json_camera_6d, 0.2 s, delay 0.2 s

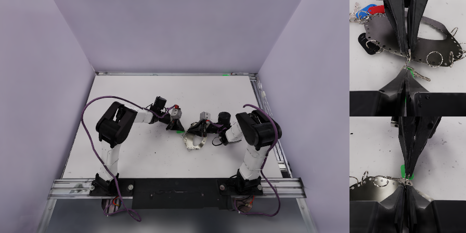R 87 76 899, -98 -3 18, 13 -85 51, 2. L 43 69 912, 92 36 12, -22 77 -60, 2. Camera 854, 0 -52 -86
{"right": {"position": [0.087, 0.076, 0.899], "rotation": [-0.138, -0.529, -0.837, 0.126, -0.848, 0.515], "gripper": 0.002}, "left": {"position": [0.043, 0.069, 0.912], "rotation": [0.311, -0.528, -0.790, -0.224, 0.768, -0.601], "gripper": 0.002}}

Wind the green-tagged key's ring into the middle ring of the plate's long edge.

{"right": {"position": [0.090, 0.073, 0.901], "rotation": [-0.144, -0.516, -0.845, 0.146, -0.855, 0.497], "gripper": 0.000}, "left": {"position": [0.041, 0.071, 0.911], "rotation": [0.311, -0.539, -0.782, -0.229, 0.756, -0.613], "gripper": 0.000}}
